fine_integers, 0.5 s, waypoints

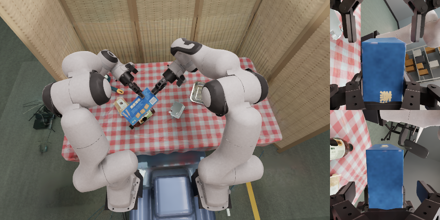R 435 76 250, -60 71 -36, -48 5 88, 85. L 423 136 238, -66 -68 -32, -48 6 87, 46. Camera -136 11 1120, 47 0 -88, -1 -100 0
43457,7583,25018,12121,-21161,-16433,8482,42322,13594,23824,15850,-10510,-2537,4582

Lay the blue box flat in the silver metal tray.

41918,8802,24232,12223,-21523,-16377,8100,42322,13594,23824,15838,-10510,-2514,4600
